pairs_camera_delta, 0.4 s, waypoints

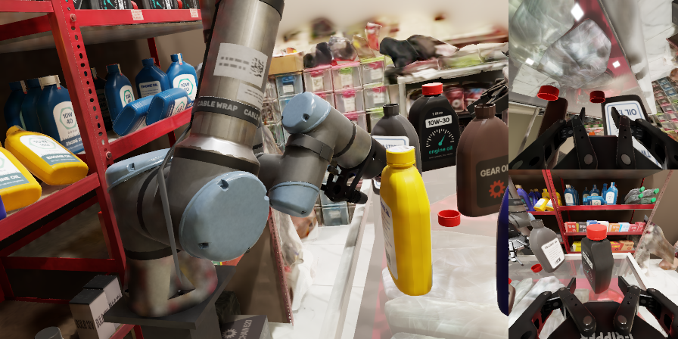R 516 -131 1075, -73 52 44, 32 -31 89, 87. L 300 32 903, 72 40 57, -56 -16 82, 56. Camera 380, -16 -95 -28

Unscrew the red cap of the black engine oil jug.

R: position x=+0 y=+0 z=+0 grip=-1 | L: position x=-24 y=-102 z=-34 rotation rx=+12.3 ry=+11.3 rz=+22.2 grip=-1
